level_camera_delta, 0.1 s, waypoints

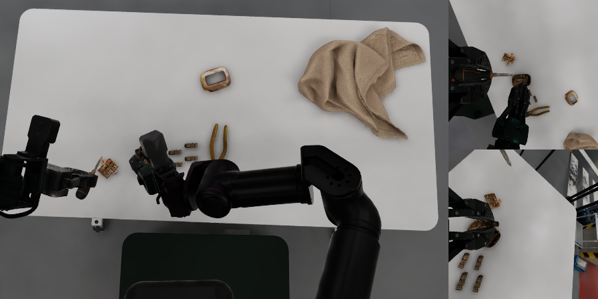R -211 1206 224, -46 75 48, 86 24 45, 12. L -309 1100 155, 32 93 17, 92 -26 -30, 18. Camera 1291, 0 98 20, 100 0 0

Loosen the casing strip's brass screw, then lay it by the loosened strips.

R499475508522476514488 L514501503507504518482
